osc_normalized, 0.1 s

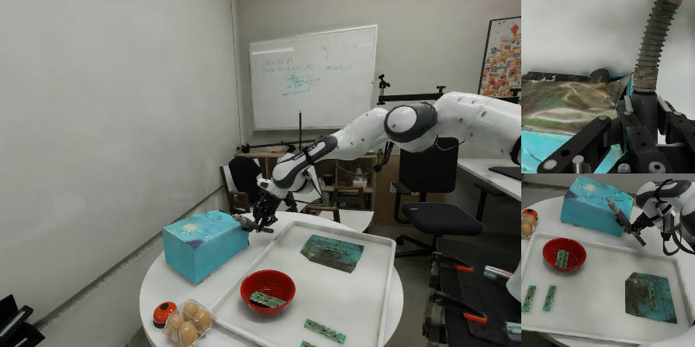R 826 -55 85, 38 35 -86, -91 32 -27, 24. Camera 302 740 590, 50 -82 -27, -86 -51 -5

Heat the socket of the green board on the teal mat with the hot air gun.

[0.000, 0.000, 0.000, 0.000, 0.000, 0.000, 1.00]
